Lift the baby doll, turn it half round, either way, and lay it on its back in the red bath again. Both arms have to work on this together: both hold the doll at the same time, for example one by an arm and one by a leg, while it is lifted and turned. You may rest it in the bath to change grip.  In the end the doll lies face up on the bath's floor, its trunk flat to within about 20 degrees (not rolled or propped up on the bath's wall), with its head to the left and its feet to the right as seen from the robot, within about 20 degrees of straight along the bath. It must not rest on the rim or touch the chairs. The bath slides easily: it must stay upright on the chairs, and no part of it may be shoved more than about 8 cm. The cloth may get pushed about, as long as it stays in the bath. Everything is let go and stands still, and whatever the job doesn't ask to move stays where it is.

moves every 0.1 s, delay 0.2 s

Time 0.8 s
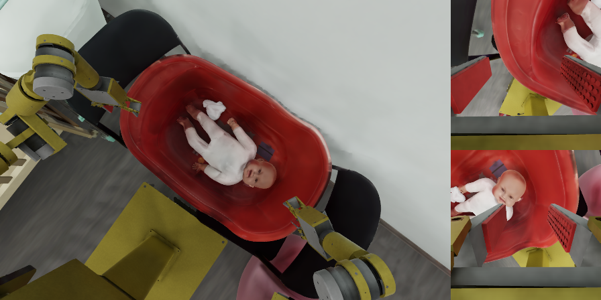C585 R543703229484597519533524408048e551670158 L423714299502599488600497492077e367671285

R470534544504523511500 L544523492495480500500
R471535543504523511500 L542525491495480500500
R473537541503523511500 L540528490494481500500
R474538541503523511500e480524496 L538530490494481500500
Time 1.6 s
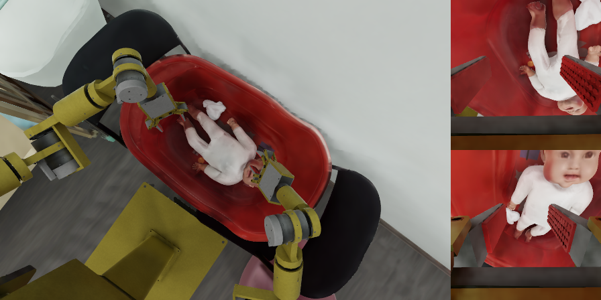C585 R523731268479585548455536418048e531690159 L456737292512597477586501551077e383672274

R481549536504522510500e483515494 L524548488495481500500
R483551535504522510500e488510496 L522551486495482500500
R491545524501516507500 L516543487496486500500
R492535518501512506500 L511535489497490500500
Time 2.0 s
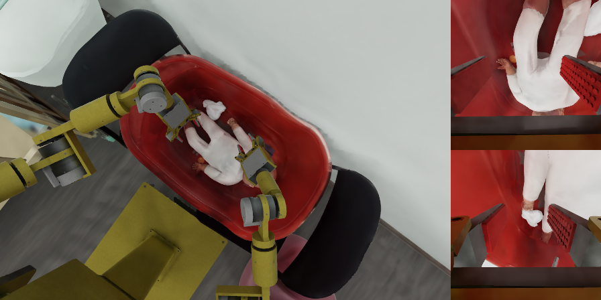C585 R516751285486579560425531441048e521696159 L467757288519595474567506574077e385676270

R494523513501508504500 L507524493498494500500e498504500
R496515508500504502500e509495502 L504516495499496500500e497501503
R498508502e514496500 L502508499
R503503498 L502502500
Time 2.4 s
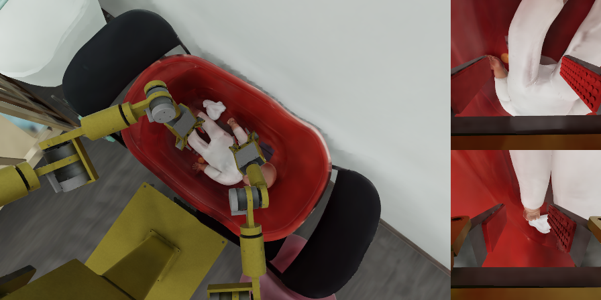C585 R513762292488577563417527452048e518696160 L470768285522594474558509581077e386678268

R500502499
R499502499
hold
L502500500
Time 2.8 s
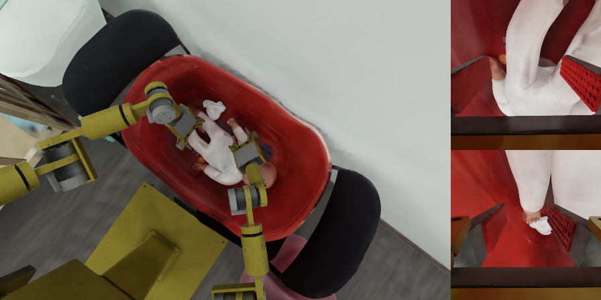C585 R514762291489577563417527452048e520696160 L470768285522594474557509581077e386679268

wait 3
R500502501 L500503498
R499504502499500501500 L500507496
R498505502 L501509495500501500500
R498504503e512491504 L501509496
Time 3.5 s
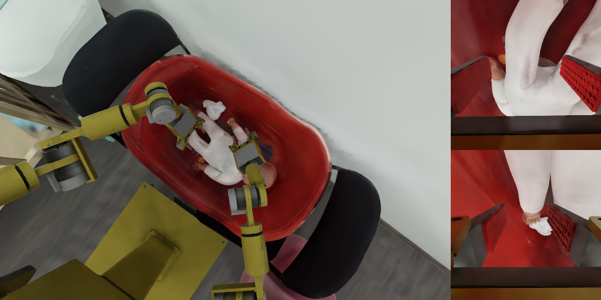C585 R513764291488578562417526451048e521695160 L470769284522594474558509581077e386679268

R499505503499501500500e514489505 L501508497e498498504
R502506502 L501508497e498497505
R500505504 L499508499
R498506504 L501508498
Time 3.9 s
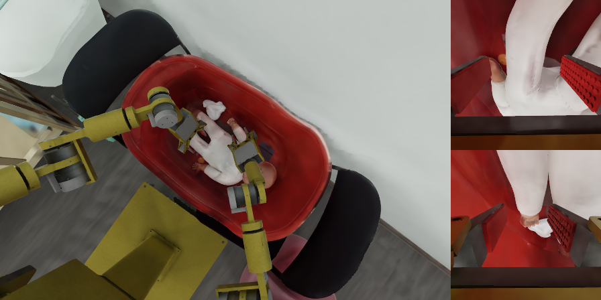C585 R513766293489578561416525452048e523692162 L471773282522594473559509581077e386679268

R498506504e505488507 L502509498
R499506504e507486508 L502508497
R502507503499499500500 L502507497
R500507504 L502508497
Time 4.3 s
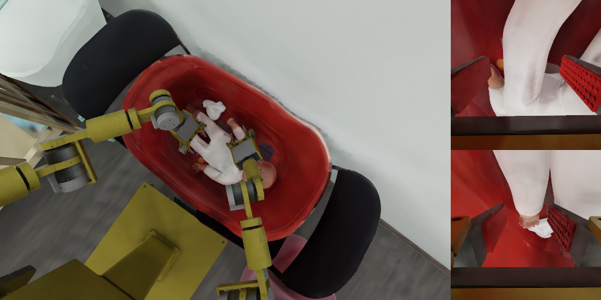C585 R512768295488578562416525452048e523688165 L471777281522594473558509581077e387678267

R498506505 L502508497
R498506505 L502508497e505491501
R499506504 L502508498e507489501
R499505504e497486510 L501508499
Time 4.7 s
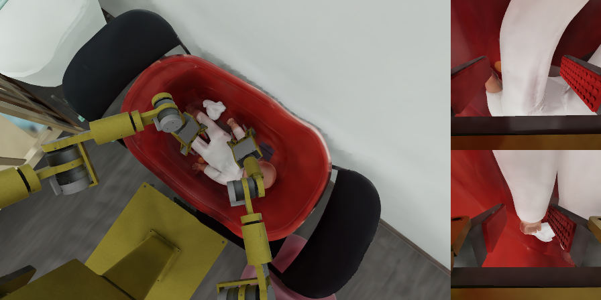C585 R512771297488578561416525451048e522684169 L473780279523594473558509581077e390677266

R498506505e494483512 L502506499
R500507505 L502503498
R499505503
R498503502
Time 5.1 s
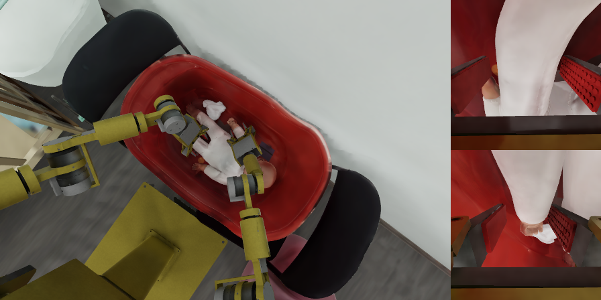C585 R512773299488578561416525451049e519678173 L472783279522594474558509581077e392673265

hold
Le502495501
Le502495501
L499501502
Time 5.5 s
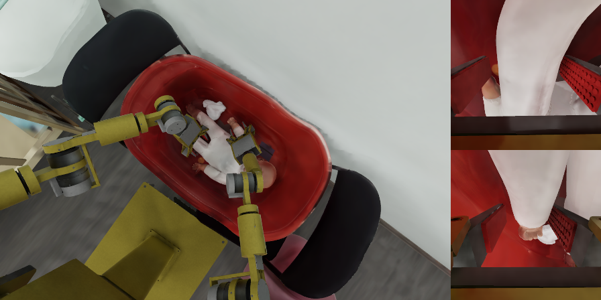C585 R511773300488578562416525452049e516674175 L473783278522594473558509581077e393672265

hold
hold
hold
hold
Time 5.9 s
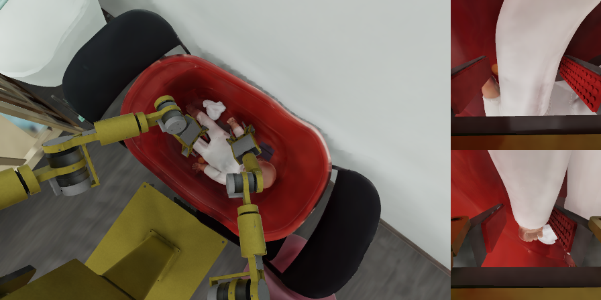C585 R511773300488578561416525452049e516674175 L473783279522594473558509581077e393671265

hold
hold
hold
R500500500499500500460 L500500500500501499460
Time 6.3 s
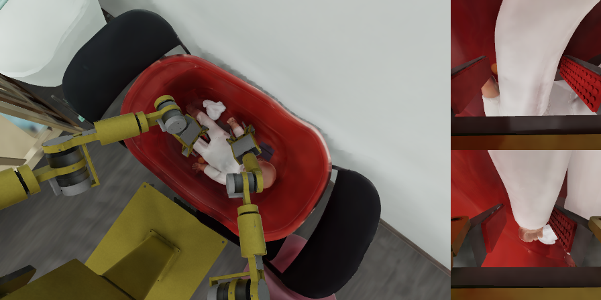C585 R511773300488578562416525452049e516674175 L473783279522594473558509581077e394671265

R500500500499500500460 L500500500500501499460
R501500501500500500460 L499500500500500500460
R501500501500501500470 L499501499500499500460e503497499
R500500500500501501470 L500501500500499500460e504496498
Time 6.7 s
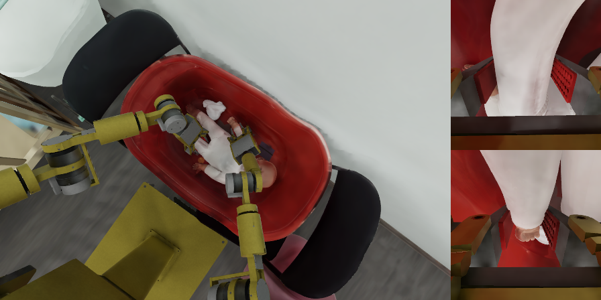C585 R511773299487578561416525451031e516674176 L474782279523594474559508580054e393671266

R500500500500501501470 L497501501500500501460e506498493
Le506501492
Le504502493
Le503502495
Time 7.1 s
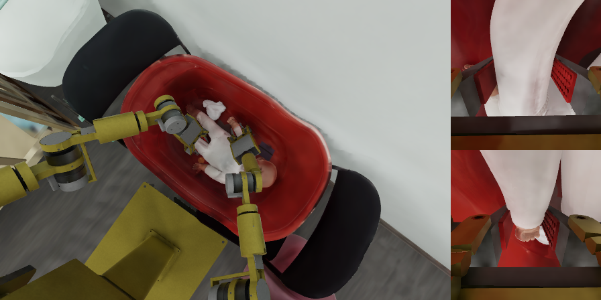C585 R511773299488578561416525451031e516674176 L474783279523594474559508580054e393670267

Le502502495
Le502502496
Le502502496
Le502502496
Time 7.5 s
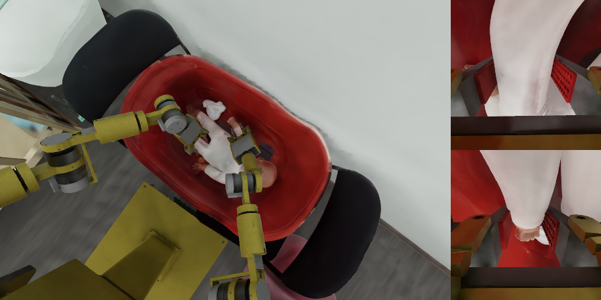C585 R511773299488578561416525451031e516673176 L474782279523594474560508580054e393670267

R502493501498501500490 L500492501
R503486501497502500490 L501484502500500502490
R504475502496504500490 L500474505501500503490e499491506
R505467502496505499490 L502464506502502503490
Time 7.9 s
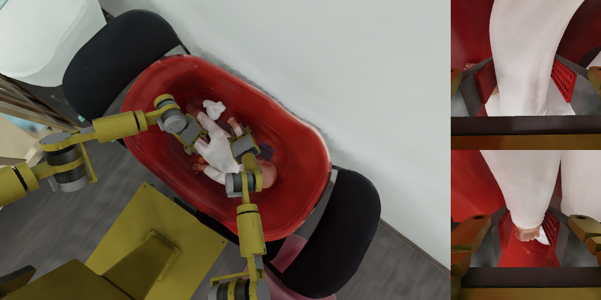C585 R511770299489580559415522453031e518672176 L473779279521594473560510580053e392669268

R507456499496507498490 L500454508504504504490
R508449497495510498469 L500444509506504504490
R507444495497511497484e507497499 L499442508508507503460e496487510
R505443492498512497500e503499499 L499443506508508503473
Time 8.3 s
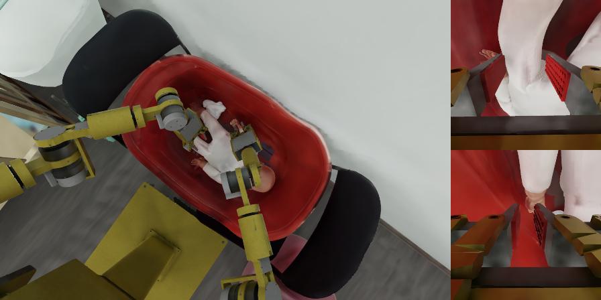C585 R514755298496584554410521461000e523670175 L473761282515596477562509578027e392663270

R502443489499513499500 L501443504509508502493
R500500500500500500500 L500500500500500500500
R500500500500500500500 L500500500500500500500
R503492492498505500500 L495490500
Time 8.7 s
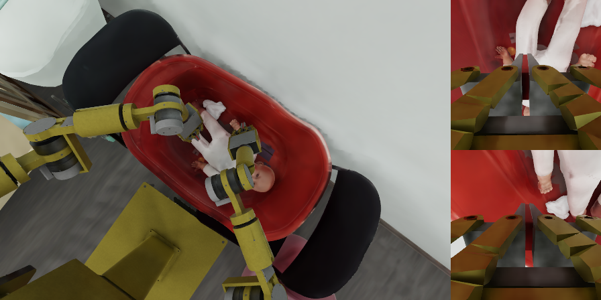C585 R515738297504584553408524470000e525668175 L474745284512598485567504574000e392658273

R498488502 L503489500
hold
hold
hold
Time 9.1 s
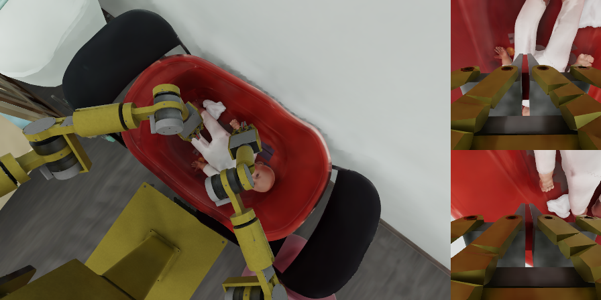C585 R516736295507585552406523473000e525668175 L473743284510599486568504573000e392657273

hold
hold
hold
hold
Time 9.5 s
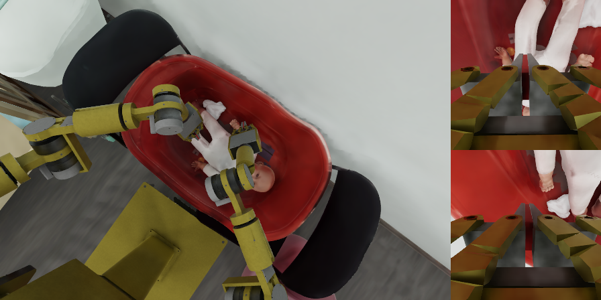C585 R516736295507585552406523473000e526669175 L473743284510599486568504573000e392658273

R500507498501499501540 L500507500499500499540
R500514497501497501540 L499513500498500498540
R501525495502495501540 L498523500497499497540
R500531494503494502526 L498530501497499496540e486529501
R501535491503494502512 L497533500497499495538e484532500
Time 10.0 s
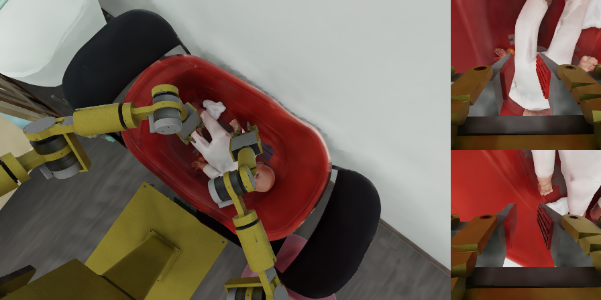C585 R515741294503584554407522470038e528673172 L472748284512598484568504573040e389662274

R501534492503493502505e503531481 L497533498496498495528
R500535492503493502500e500529482 L496533500496498495512
R499534492503494503500 L497533500496499495500
R500525494502495501500 L497525500497499497500
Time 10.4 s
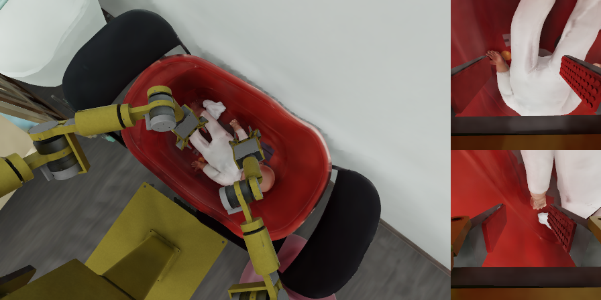C585 R515755291495582558411522461049e530683166 L471762285520596479567502575078e384672274

R501517496501497501500 L498516499498499498500
R500508498 L499507500
hold
hold
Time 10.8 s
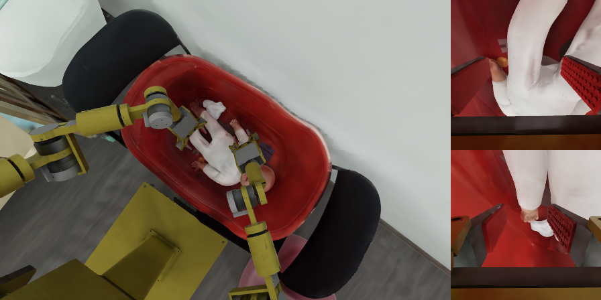C585 R515763290490580559413522456049e531688162 L471769285524594477566502575078e381677274

hold
R500502502 L501503499
R499505505501499499500 L501505499
R498506506 L501507498
R498506505 L501508498
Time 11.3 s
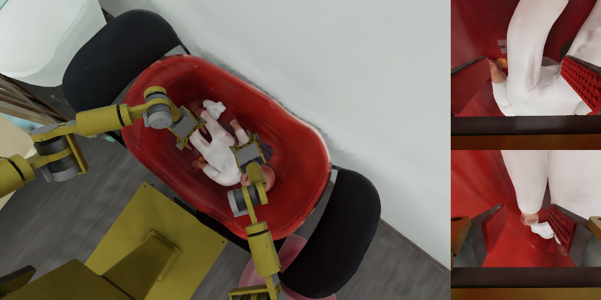C585 R515764290490580559413522456049e530688162 L471770284524594477566502575078e381677274

R498506504 L502508498
R499506505 L502508498
R499506505 L502508498
R499506505 L502508498
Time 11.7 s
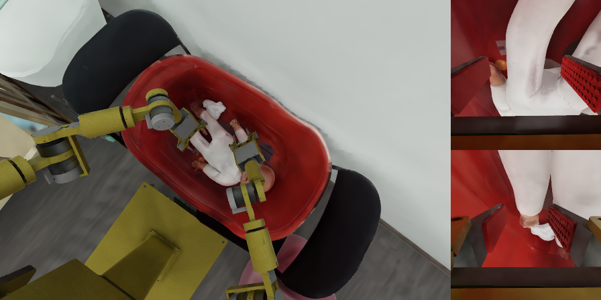C585 R514767292491580559413522456049e528687164 L472773284524594476566502575078e383678272

R498506504 L502507498
R498505504 L502507498
R498505505 L502508498
R499506505 L502508498e508494497
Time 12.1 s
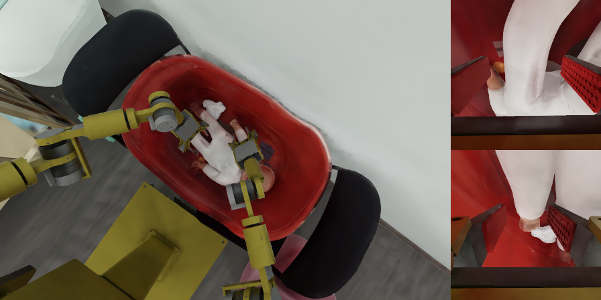C585 R514770294491580559413523456049e525685167 L472777283524594476566502575078e384677271

R499506504 L502507498e508493497
R498505504500499500500 L501507499
R498505504 L502507498
R499505504 L502508497
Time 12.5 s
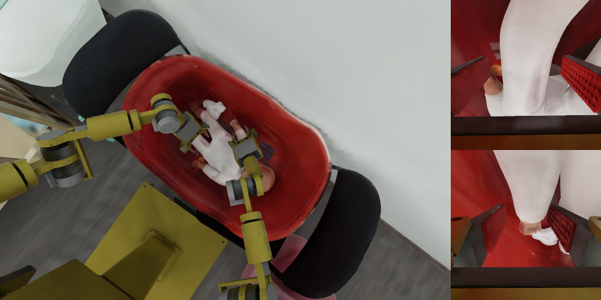C585 R514772296490580559414523455049e521681171 L473781282524594476566502575078e387676269

R499506505 L502506498e510493494
R498506505 L502503499e509493495
R498504503
R499503502
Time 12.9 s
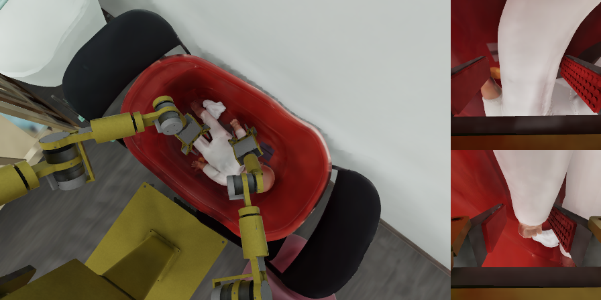C585 R514774298490579560413523456049e518676174 L474783281524594476566502575078e389675268

R500502501
hold
hold
hold
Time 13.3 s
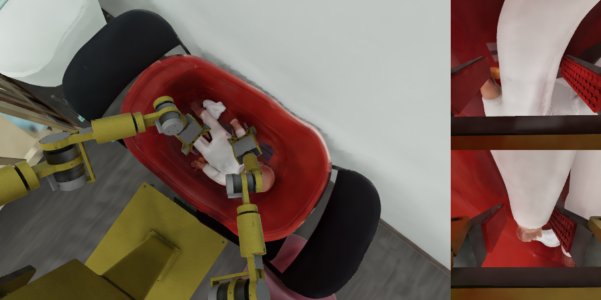C585 R513774299490579561413523456049e516673176 L474783281524594476566502575078e390675268

R500500500500500500460 L500500500500500500460
R500500500500500500460 L500500500500500501460
R499500500500500500460 L500500500500500500460
R500501500500500500470 L500500499500500500460e499501501
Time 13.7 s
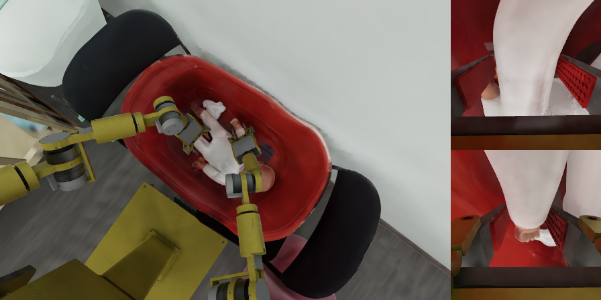C585 R512774299490579561413523456030e516673176 L474782282524594477566502575054e390674268

R500500500500500500470 L499501500500500500460
R501500499500500500470 L500500500500499501460
hold
Re498498501
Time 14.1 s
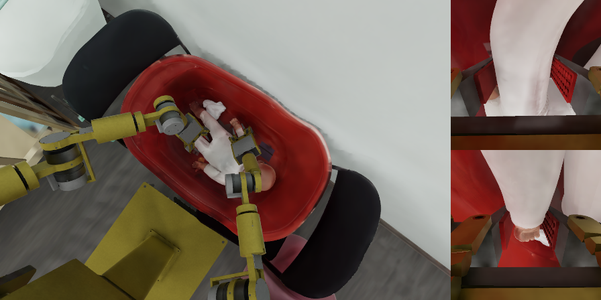C585 R512774299490579561413523456030e516673176 L474783282524594477567501575054e390673268

Re496496503
Re494498502
Re493500501
Re493500501
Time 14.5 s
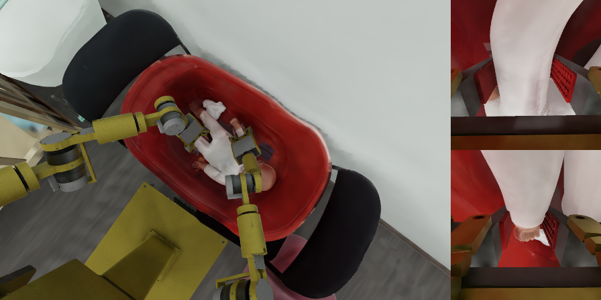C585 R512774299490579561413523456030e517673176 L474783282523594477567502574054e391673267

R501493500498501500490e498495502 L500492502
R502486501497502500490 L500484503500500501490
R503476501496502499490 L501473505501500502490
R506468501495504499490 L502464506502502503490
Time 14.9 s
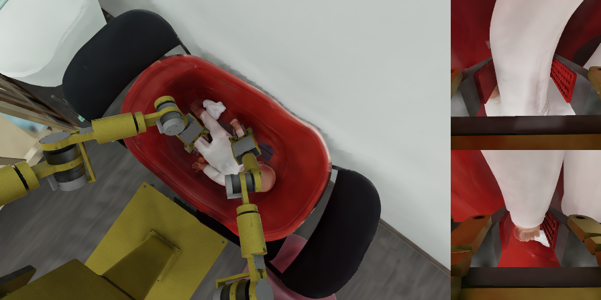C585 R513773298491580559413522456030e518672176 L474780281523594476567503575054e390672268

R508457500495506498490e512496498 L502453507504502503490
R506448499495507498490e510496498 L503445507505503503490e500484508
R506443497496508498490 L501443508507504503490e503482505
R506443494497510498490 L502441505507505503490
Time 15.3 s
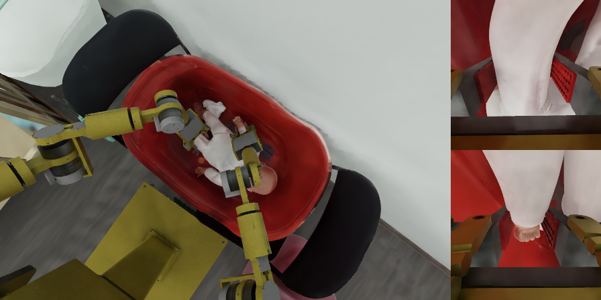C585 R515756298497585552409520463030e522668176 L475761283517596480570502572053e390666272

R506443491498511499490 L501442504508506503490
R506444488498511498490 L501442503509506502490
R506444485498512498490e500488503 L501443502511506501490e506485499
R504444482498514498490e497487504 L501445501511507501490e508486496
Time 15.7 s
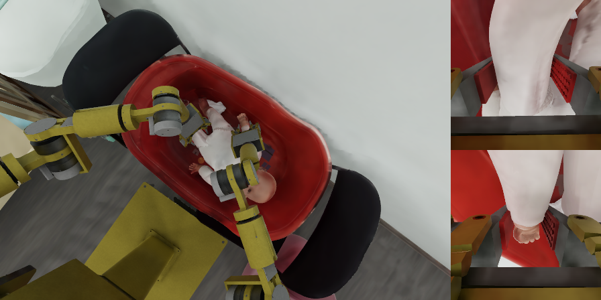C585 R517732293507588548405520477030e525662177 L475737284512599490576498565053e392658273

R502447478498515499490 L503448498512509500490
R505450474499517499490 L503450498514510500490
R505460472499518500490 L505461498514510499490
R505469472499518501490 L507469498513511498490e507501492
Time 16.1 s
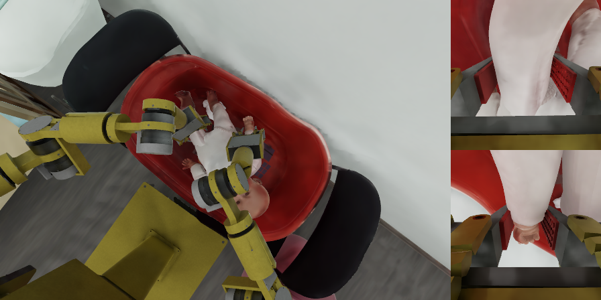C585 R520709282520589541402521502030e525655179 L476713283511599509586486549053e395652272

R505479472498519502490 L508478499512512498490e507509491
R505484473498518503490 L511484497511511497490
R506489475498518504490 L512488499510511497490
R507492476497518503490e502489501 L513490501509511498490
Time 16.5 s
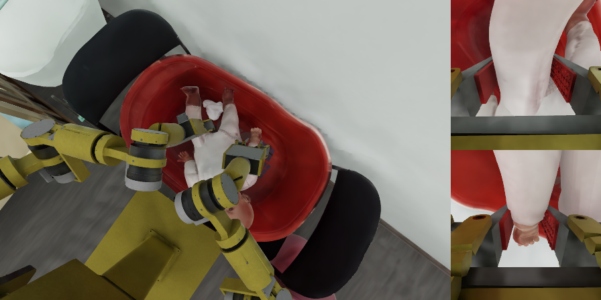C585 R522700270527591531406518529030e524651180 L480704283518596524593476527053e397651270

R506494477497519503490e502487501 L514492501508511498490e505509493
R507495478498519503490 L516493501507512498490e505513492
R505497478497518503490 L518495499505512497490
R505498479497518503490 L517495501505512498490
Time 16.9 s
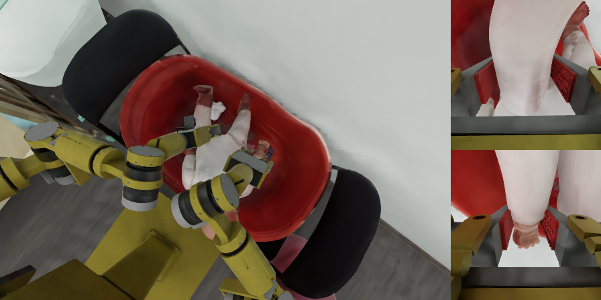C585 R524698262529593521415515551030e524648180 L486701283525592530596472508053e397652269

R503498480497519502490 L516496502505512498490
R502499481497519502490e500486501 L517496501504513498490e501507497
R500500481497518503490e503485500 L517498500504514499490e502508495
R502500480497518502490 L518499498503513499490
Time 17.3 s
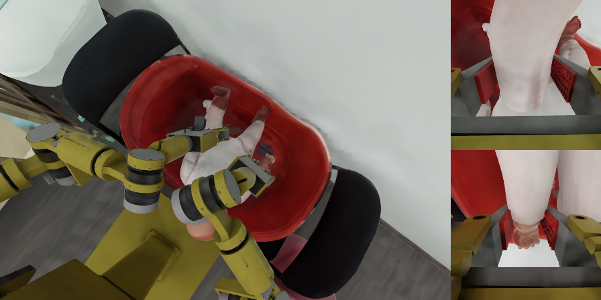C585 R525698253529595508433514573030e522646181 L493699283533589531594470484053e397654268

R498501481497519502490 L517499498503514499490
R496502483497519503490 L516499499503515499490
R494503484498519504490e503493499 L516501499503516499490
R493504485499519503490e506493499 L515502498502516499490e500504499
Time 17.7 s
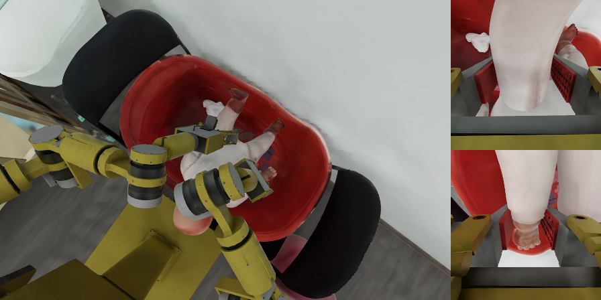C585 R524699244524597495457515589030e522642181 L502699282542587525586470460053e397655268

R493504487499518503490 L515503498502515499490e500504498
R491505488499519504490 L515505498502516499490
R488507490499519504490 L513506498502517499490
R486508492499519504490 L512507499502516499490
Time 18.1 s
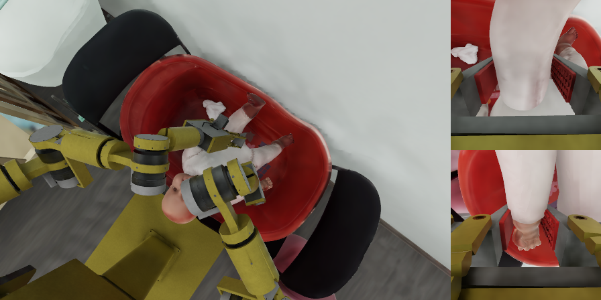C585 R521700239517598488479515597030e522641181 L508700281548586518575470441053e397656269

R484510495500519504490e506498499 L511510500502517499490
R483512497500518504490e508499498 L510512500501517499490
R484516499500518503490 L509515501501516499490
R481519502501519504490 L507518501502517499490
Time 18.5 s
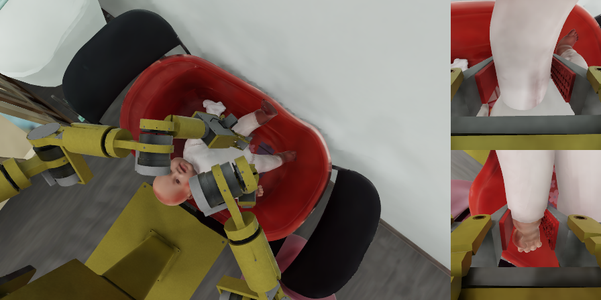C585 R513705237507599484506515599030e522643181 L513704281553584507557470423053e396656270

R478525505502519504490 L505524501502517498490
R478529507502518504490e505517497 L505528502502517498490
R476538508502518504490e505520496 L503536502502518497490
R477544509502518503490 L501540502503517497490
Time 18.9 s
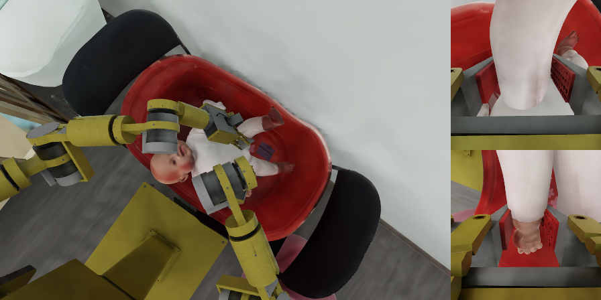C585 R504715239496599487534514593030e522649180 L516713282556583495534472410052e395657270

R476548511503516502472 L499545501503515497490
R477550511503515502472 L498546501503515496490
R479552509503513502473 L497545500504513495490
R480553509503512502490 L496547500505512495490
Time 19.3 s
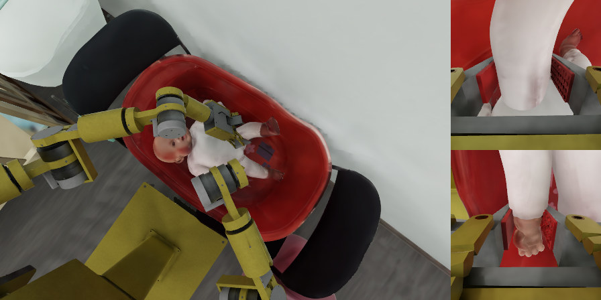C585 R494735245489599493556512582028e521660179 L516731283558580485509475404051e395662268

R483554507502511502490 L496548498505511495490e500511496
R485554505502509502490 L496547497505509495490e502509494
R489549503502507501490 L496543498505506495490
R492544501501506501490e486525491 L498537497504505495490
